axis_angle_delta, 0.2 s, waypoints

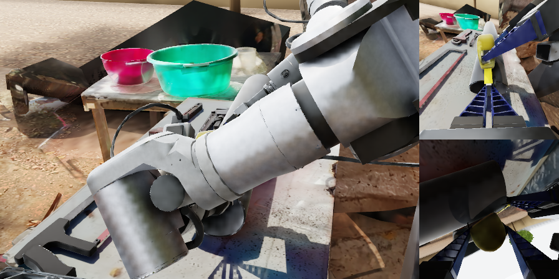R 395 181 143, 63 32 -70, -9 94 34, 79. L 378 249 100, 7 -92 -40, -97 -15 17, 11. Camera 154 819 472, 33 -85 -41, -93 -36 0

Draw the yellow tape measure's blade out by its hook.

right position: 0.0 -0.2 0.0; rotation: -0.93 0.27 -0.24 0.1; gripper: 3.9
left position: 0.1 -0.1 -0.1; rotation: 0.51 -0.09 0.86 0.1; gripper: 0.0
